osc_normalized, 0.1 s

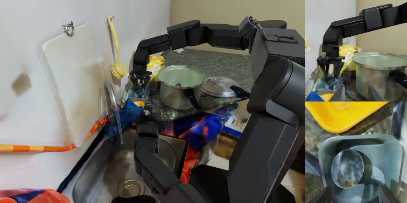R 535 -244 80, 4 7 -100, 100 -2 4, 50. L 359 81 219, 19 -95 25, -98 -19 1, 24. Camera 173 662 656, 25 -78 -57, -95 -31 0

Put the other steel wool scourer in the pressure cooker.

[-0.005, -0.003, -0.017, -0.009, 0.019, 0.001, 0.00, 0.000, 0.000, 0.000, 0.000, 0.000, 0.000, 0.51]
